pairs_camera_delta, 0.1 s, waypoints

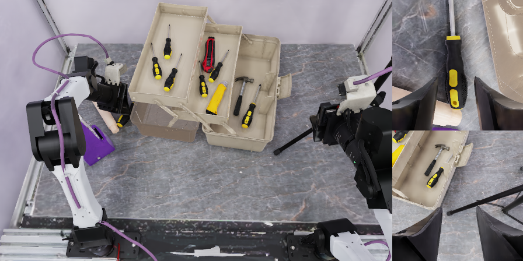R 299 -35 766, -14 -63 76, 99 -15 6, 46. L -246 -72 1106, 48 7 88, 85 21 -48, 44. Camera 962, -3 -50 -87

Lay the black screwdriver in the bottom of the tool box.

R: position x=+0 y=-1 z=+0 rotation rx=+0.4 ry=+0.3 rz=+0.4 grip=-1 | L: position x=+5 y=+8 z=+14 rotation rx=-2.2 ry=-0.2 rz=-0.1 grip=-1
